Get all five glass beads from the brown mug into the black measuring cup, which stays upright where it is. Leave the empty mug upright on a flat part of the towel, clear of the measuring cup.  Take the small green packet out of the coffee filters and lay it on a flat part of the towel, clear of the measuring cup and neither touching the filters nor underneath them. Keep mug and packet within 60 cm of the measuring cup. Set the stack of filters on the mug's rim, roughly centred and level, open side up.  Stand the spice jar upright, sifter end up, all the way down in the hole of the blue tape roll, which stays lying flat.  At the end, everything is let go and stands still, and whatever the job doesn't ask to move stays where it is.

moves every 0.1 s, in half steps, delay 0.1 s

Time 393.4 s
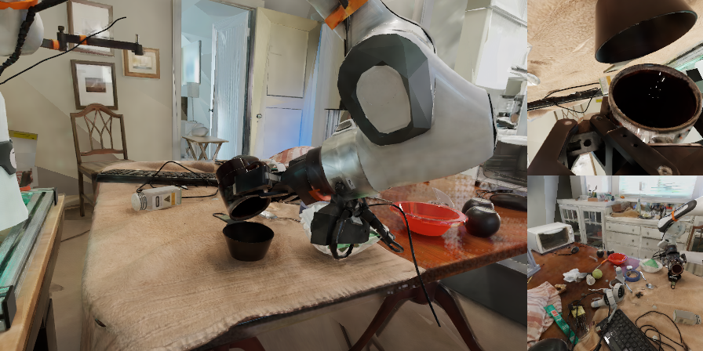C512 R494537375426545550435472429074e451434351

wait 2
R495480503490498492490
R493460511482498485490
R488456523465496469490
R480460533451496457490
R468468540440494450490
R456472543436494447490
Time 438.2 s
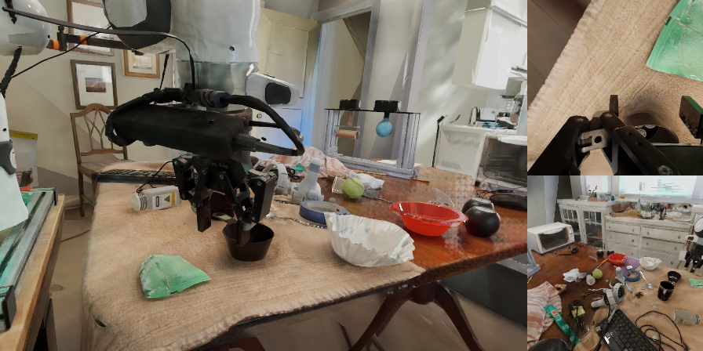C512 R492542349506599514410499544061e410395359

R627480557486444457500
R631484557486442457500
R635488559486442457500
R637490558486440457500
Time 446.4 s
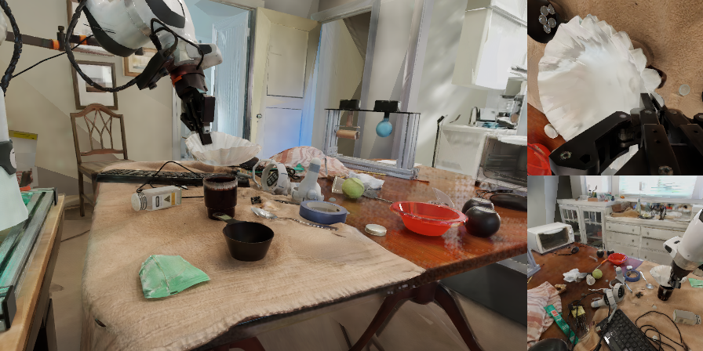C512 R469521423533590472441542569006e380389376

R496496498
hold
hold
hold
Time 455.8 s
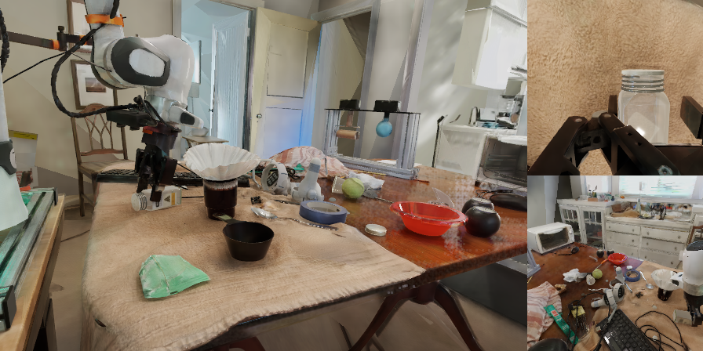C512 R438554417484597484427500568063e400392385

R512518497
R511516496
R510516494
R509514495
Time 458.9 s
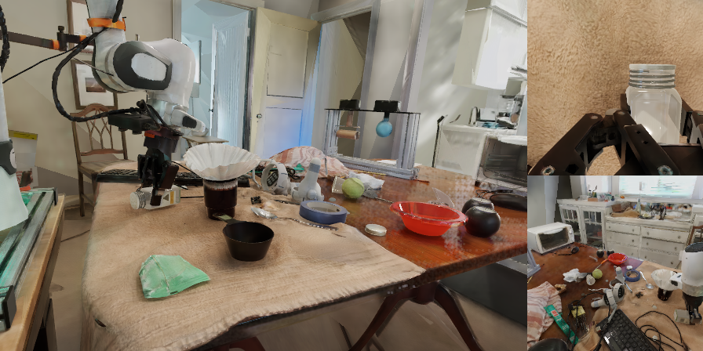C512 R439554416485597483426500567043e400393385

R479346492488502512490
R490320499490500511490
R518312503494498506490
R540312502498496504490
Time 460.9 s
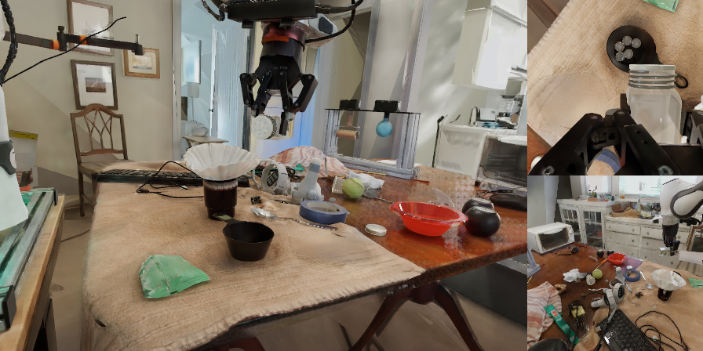C512 R506512383491597477408501540043e407393376

R624662466499482503490
R613670468499484503490
R595674476498486504490
R579676483498488504490
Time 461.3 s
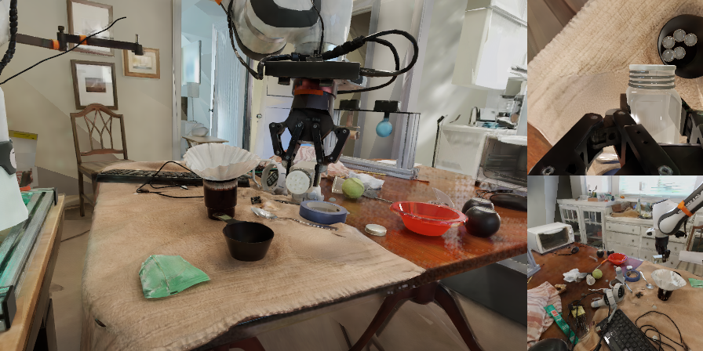C512 R521533377493597477406501533043e425403383

R558642496499490503490
R541606503499492503490
R531568505501494502490
R525544506
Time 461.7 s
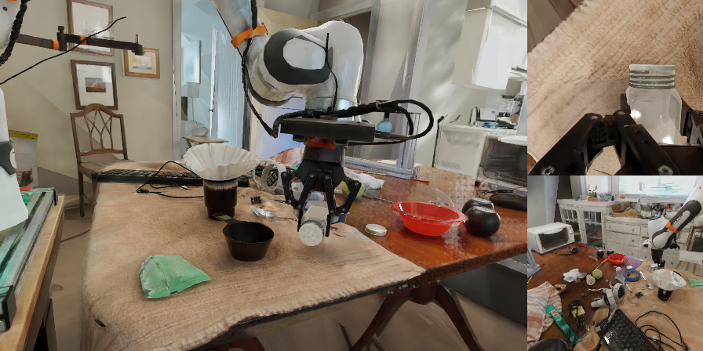C512 R526552375493597476405501531043e438413386

R522530506
R516524504
R516524504
R514524503
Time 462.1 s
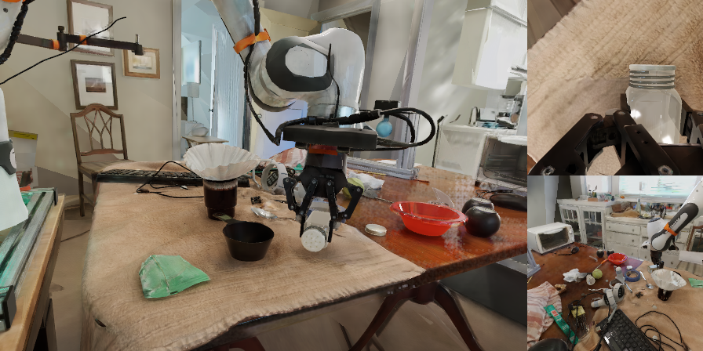C512 R527553375494597476405502531043e440415387

R514524503500496504490
R514524503500496504490
R511522503
R508516502
R503508501
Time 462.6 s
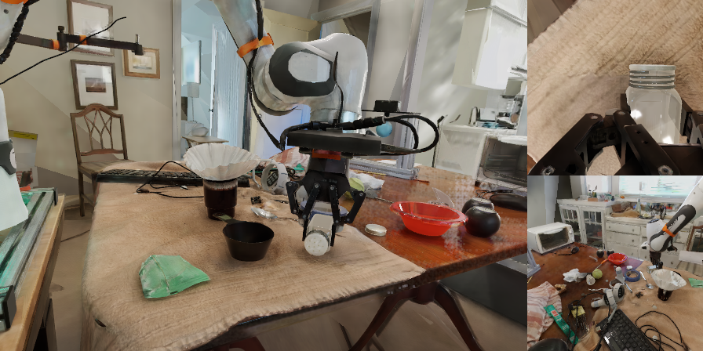C512 R529556375494597477405501530043e441416387

hold
R497496499
R495498499
R495498499
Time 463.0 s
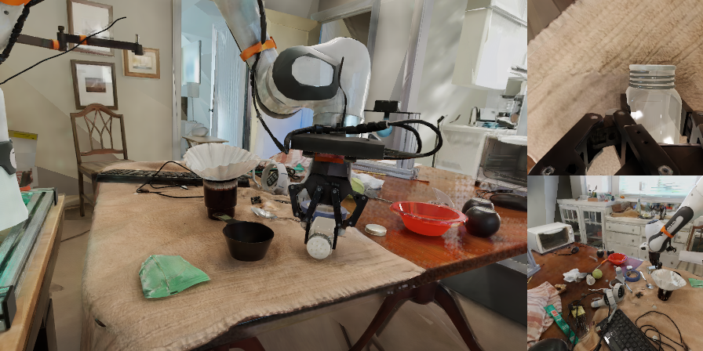C512 R530556375493597477404500529043e442418387

R496498500
R496498500
R496498500
R496498500
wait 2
R498498501500500500530
R498498501500500500530
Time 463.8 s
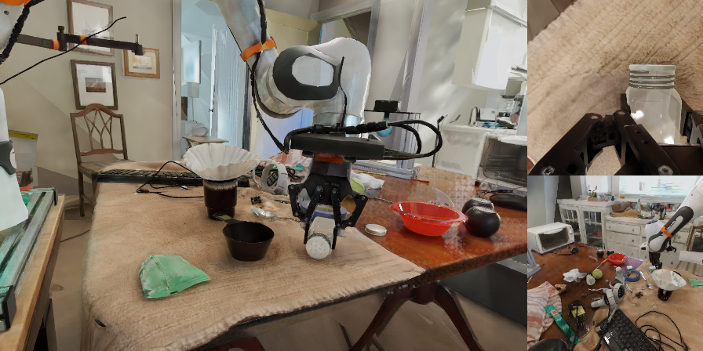C512 R529557375492597476404500529043e442418387

R498498501502500499530
R498498501502500499523
R498498501502500499514
R498498501501500497505
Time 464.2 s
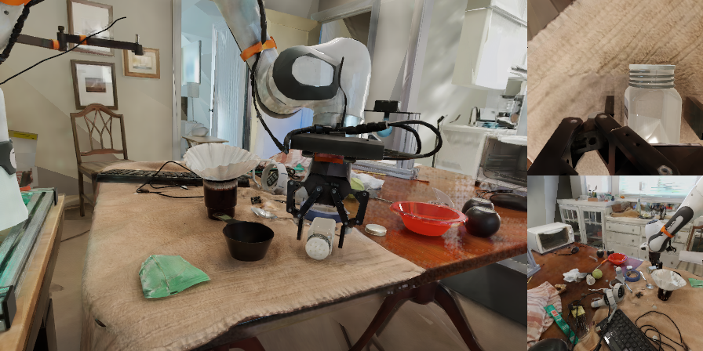C512 R529557375492597477404499530071e442418387

hold
hold
hold
hold
hold
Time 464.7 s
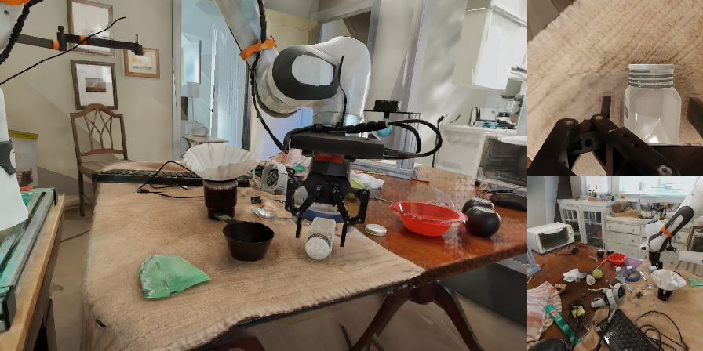C512 R529556375493597477404500530073e442418387

hold
hold
R502496499510500497500
R503494501520500495500
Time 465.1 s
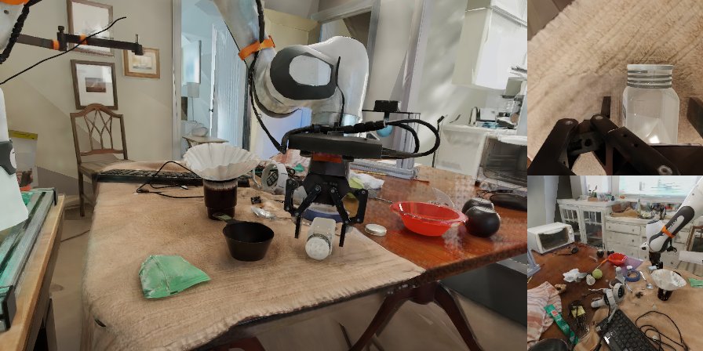C512 R529556376493597477404500530073e442417387

R502492499526500494500
R500490496528498493500
R500490496526498494500
R497490499525498492500
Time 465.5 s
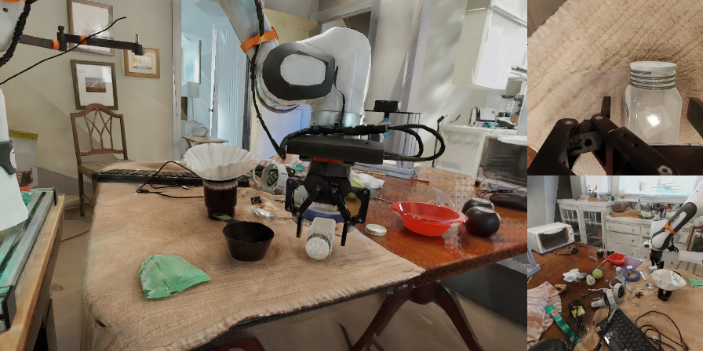C512 R530556376497599489405500530073e441415382

R498494504525498492500
R498496504525498492500
R498500504525498495500
R499500503525498495500
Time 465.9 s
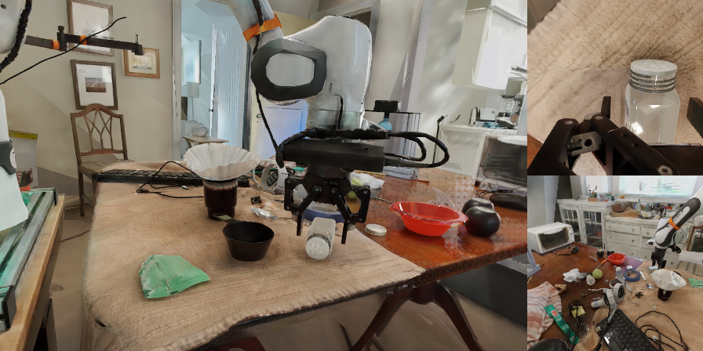C512 R530554376501600503405501530073e440413376

R499502503526498494500
R499504503525498492500
R500506500525498492500
R500508500525498492500
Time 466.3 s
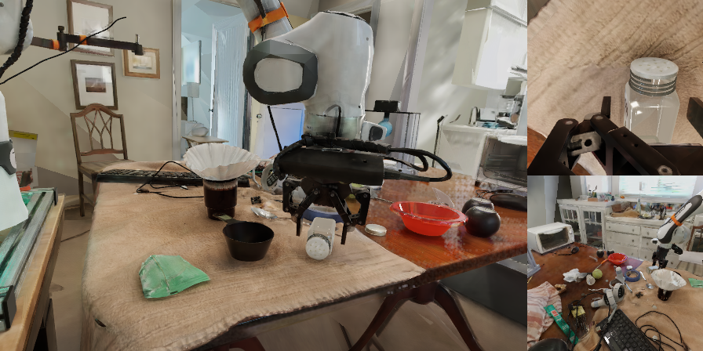C512 R530555376505599516405500530073e439413370

R501508502525500492500
R502510503525500492500
R502510503519498496500
R504510502511498498500
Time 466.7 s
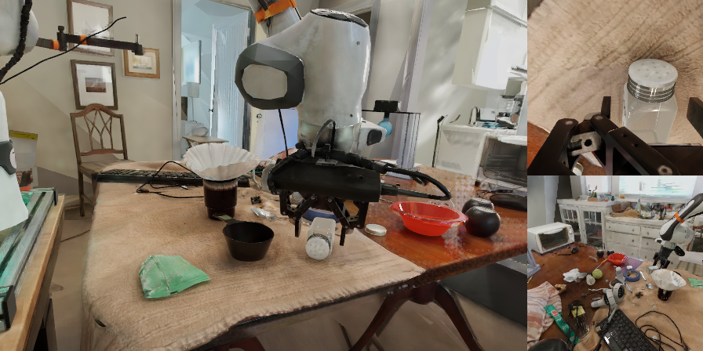C512 R529554376509596528405500531073e439413364

R506512506
R506512510
R506512510
R506514506
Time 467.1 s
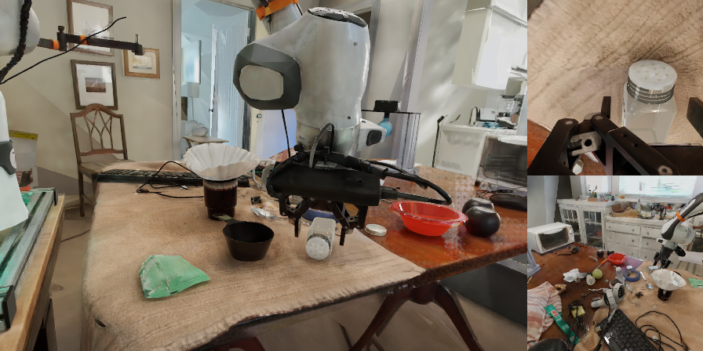C512 R529554376510595530405501530073e438413362

R507514503
R505512501
R509508499
R511502498
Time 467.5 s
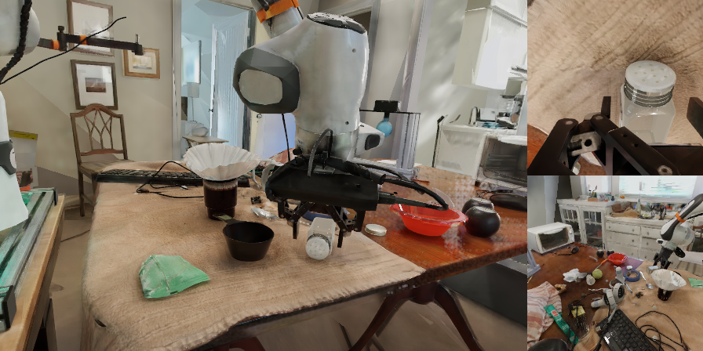C512 R529556377509595531405500530073e439413362

R509498499
R504498500
hold
hold
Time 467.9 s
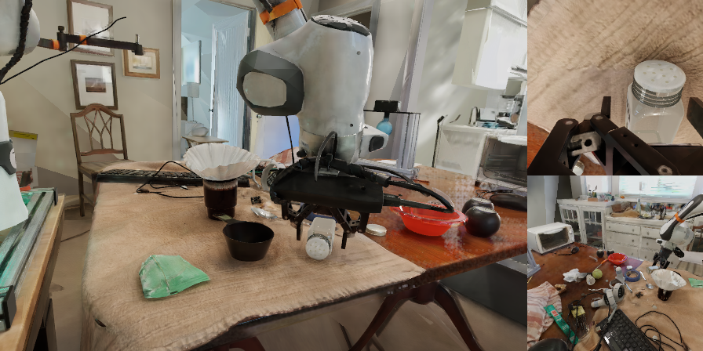C512 R530556376510595531405500530073e440414362

R497498499
R497500499
hold
R497500499500500500460
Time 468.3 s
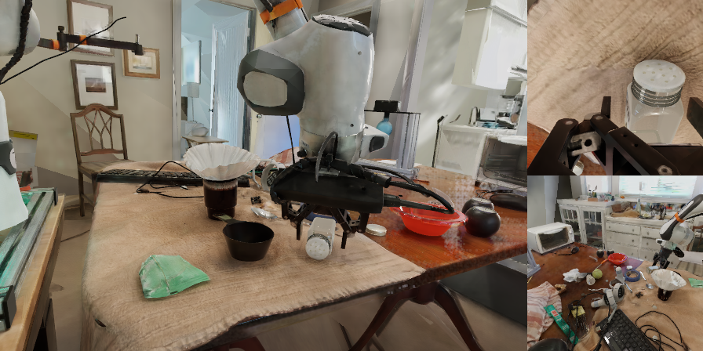C512 R530556377509595531405500530073e440414362

R497500499500500500460
R497500499500500500460
R497498499500500500460
R497498499500500500460
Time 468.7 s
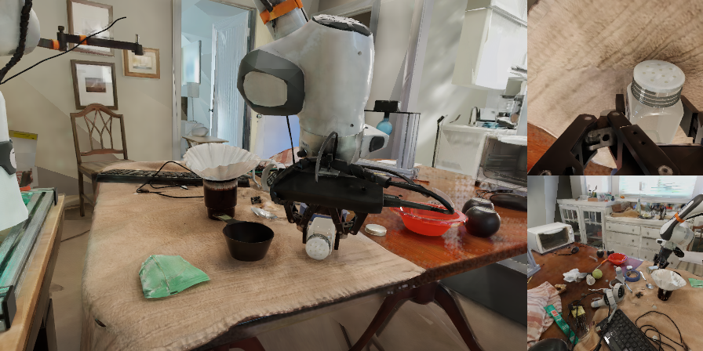C512 R530556377509595531405500530047e440414362

R497498499500500500460
R497498499500500500460
R497498499500500500460
hold
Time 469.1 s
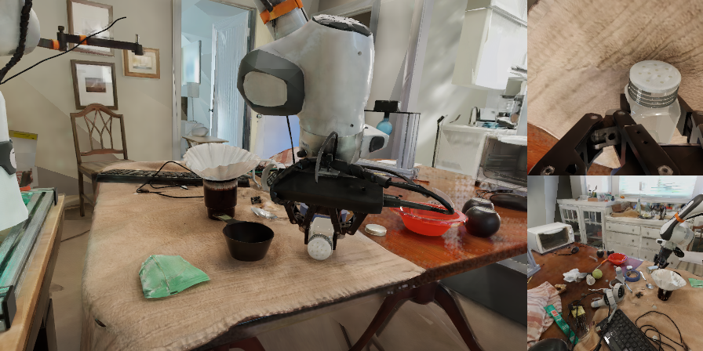C512 R530556376509594531405500530043e440414362

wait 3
R497480499
R497460499
R500422507499510510490
R500388516501522521490
R505384527500538535490
R507396535499548545490
